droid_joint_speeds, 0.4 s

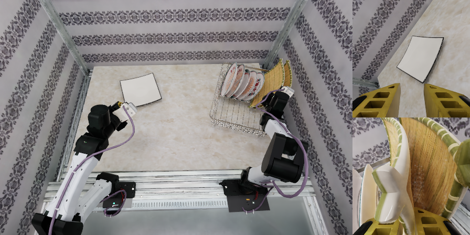R joints -23 83 41 22 4 18, 399 -475 165, 83 -41 -36, -52 -81 -27, 8. L joints -12 46 46 -25 0 46, 289 229 257, 87 -23 -43, -47 -59 -65, 23. Camera -160 5 952, 49 0 -87, -2 -100 -1

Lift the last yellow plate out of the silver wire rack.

[-0.03, -0.08, 0.19, -0.22, -0.03, -0.05, 1.00, 0.00, 0.00, 0.00, 0.00, 0.00, 0.00, 0.76]
